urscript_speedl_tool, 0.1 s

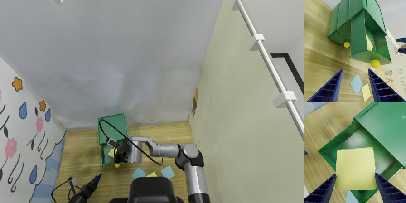R -199 1106 272, -49 85 18, 46 8 88, 74. L -319 1171 149, 32 43 84, 64 -76 14, 51. Camera 1368, 0 87 49, 100 0 0

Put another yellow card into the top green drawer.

speedl(in_tool([0.049, -0.046, 0.117, 0.15, -0.13, -0.26]), a=5) # right
rq_move(84) # right
speedl(in_tool([0.000, 0.000, 0.000, 0.00, 0.00, 0.00]), a=5) # left
rq_move(127) # left
